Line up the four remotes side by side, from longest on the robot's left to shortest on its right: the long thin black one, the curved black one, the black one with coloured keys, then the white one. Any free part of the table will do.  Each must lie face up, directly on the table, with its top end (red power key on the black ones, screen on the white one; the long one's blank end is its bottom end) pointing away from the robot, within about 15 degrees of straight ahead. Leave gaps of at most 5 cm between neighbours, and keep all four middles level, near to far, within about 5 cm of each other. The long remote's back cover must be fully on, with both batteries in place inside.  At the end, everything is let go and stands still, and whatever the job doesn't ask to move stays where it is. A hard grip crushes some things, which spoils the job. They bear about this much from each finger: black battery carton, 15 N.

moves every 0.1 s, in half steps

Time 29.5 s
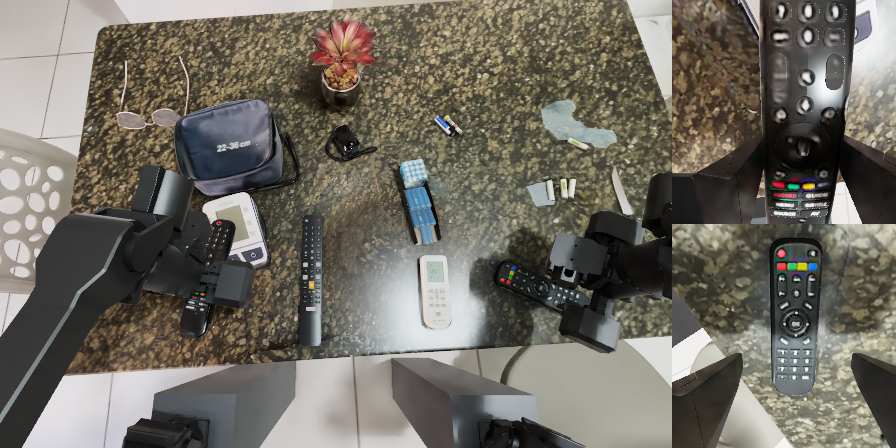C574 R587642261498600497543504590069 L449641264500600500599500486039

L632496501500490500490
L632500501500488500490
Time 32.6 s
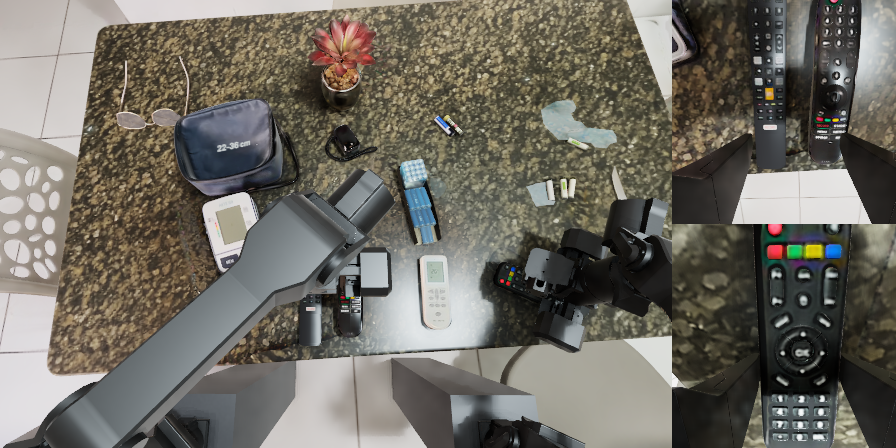C574 R588661260498600497543503590045 L489635264499600500600501501057

R499502498500502500484 L383482499
R500502500500500500485 L383484499
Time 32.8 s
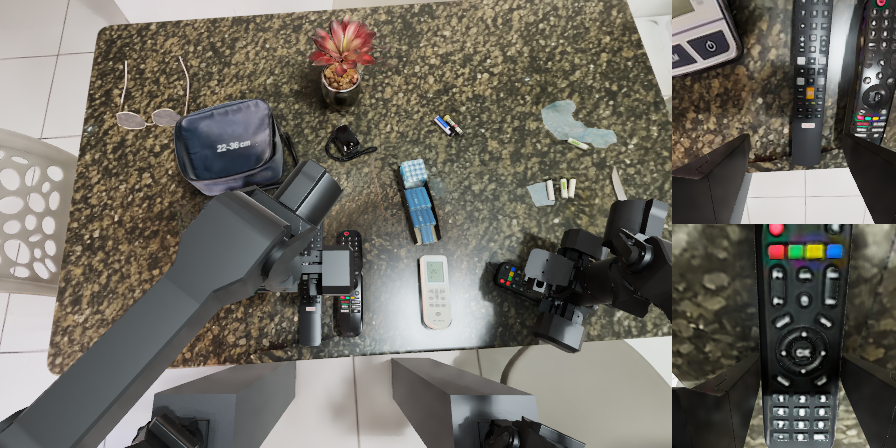C574 R588661260498600498543503590044 L477634264499600500600501501059

R499478498500500500485 L385484500
R499454498498500501485 L390484500
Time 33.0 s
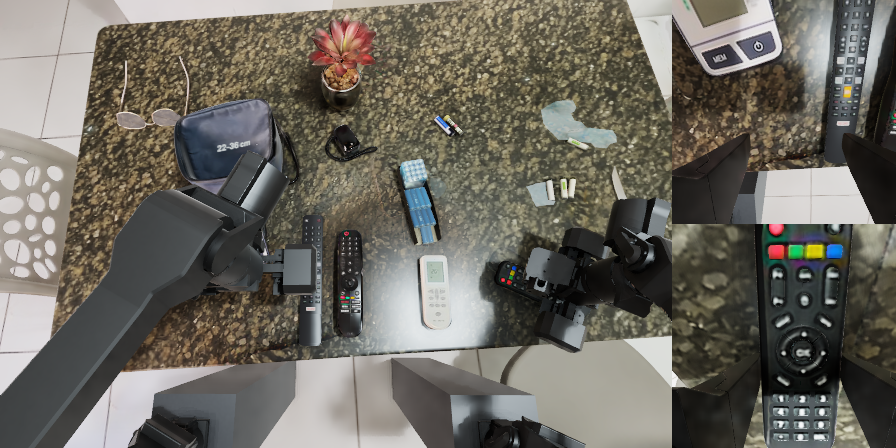C574 R588659260498600498543503590044 L466632264500600500600500501059

R499440503 L411486499
R500444500 L431490499
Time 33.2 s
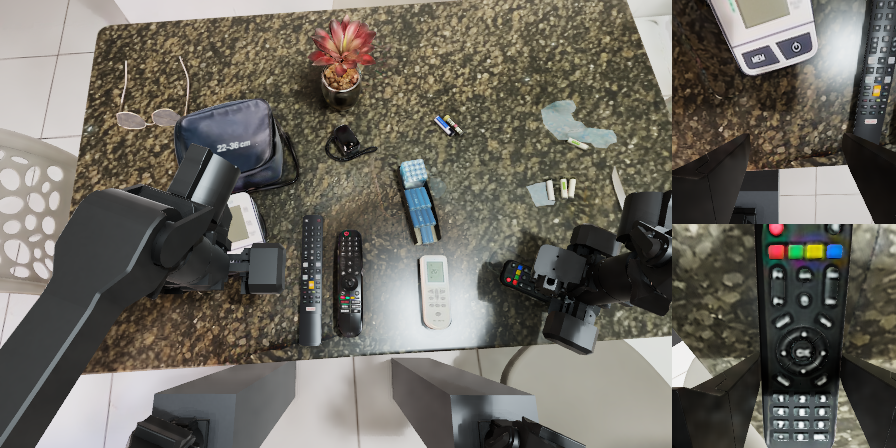C574 R588653259498600496543504590044 L457630264500600500600500501059

R501466502 L466494498
R501488502 L490498498
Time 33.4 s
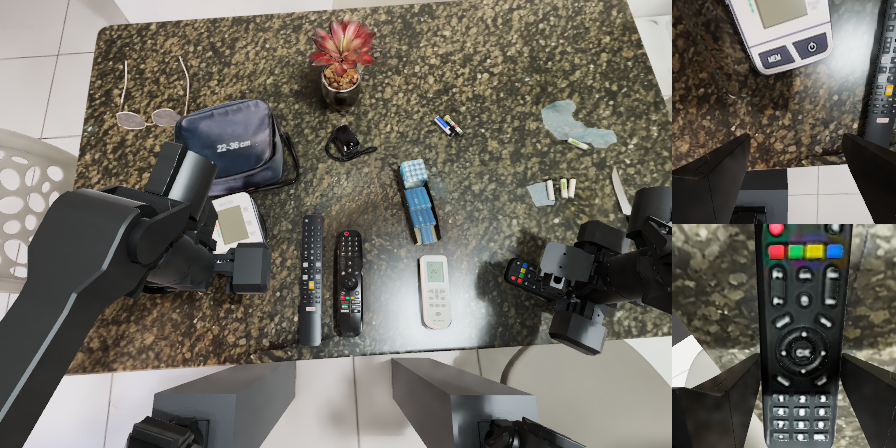C574 R588650260498600497543504590044 L455630264500600500600500501059

hold
hold
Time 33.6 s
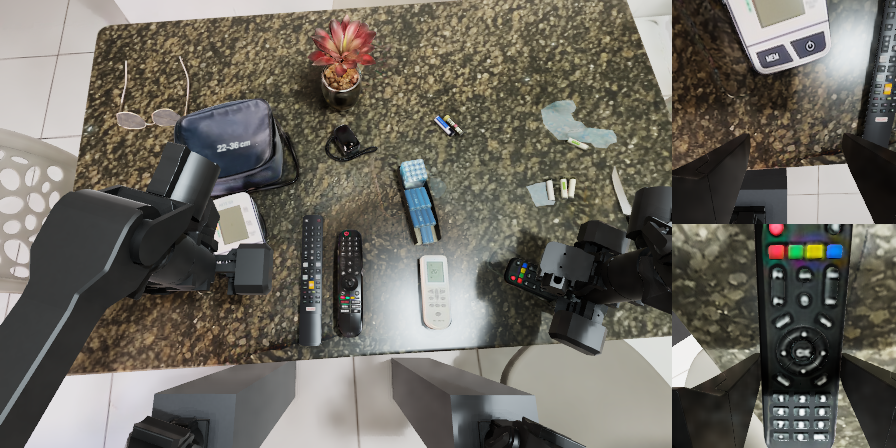C574 R588650260498600497543504590044 L455630264500600500600500501059

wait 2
R470494503502514499490
R442490503500528500490
